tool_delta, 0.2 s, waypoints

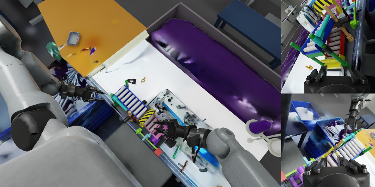R 70 865 157, -71 64 30, -6 -48 88, 28. L -206 990 343, 84 54 0, -38 59 -71, 39. Camera 1086, 0 94 34, 100 0 0

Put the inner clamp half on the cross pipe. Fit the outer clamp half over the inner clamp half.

R479463475516490476501 L476472512489484477501
